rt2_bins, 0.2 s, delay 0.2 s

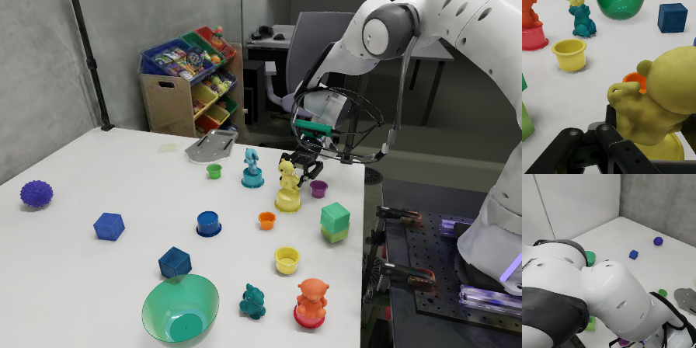R 464 -251 90, 25 90 -35, 96 -29 -5, 56. Camera 349 561 659, 21 -81 -55, -97 -25 0

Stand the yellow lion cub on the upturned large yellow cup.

0 128 129 118 131 130 128 209
